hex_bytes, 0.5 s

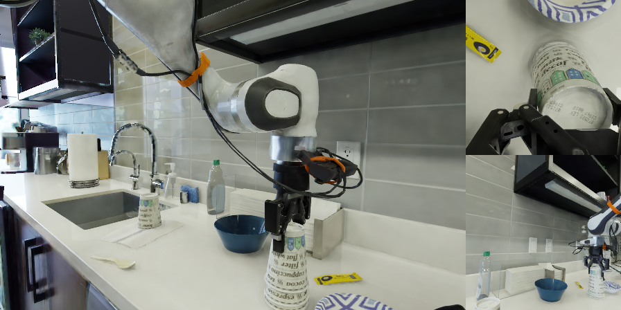R 114 224 515, -2 100 -1, -66 -2 -75, 65. Camera 341, 0 9 100, 100 -1 0

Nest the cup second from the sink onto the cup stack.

80280282D8008008003AE
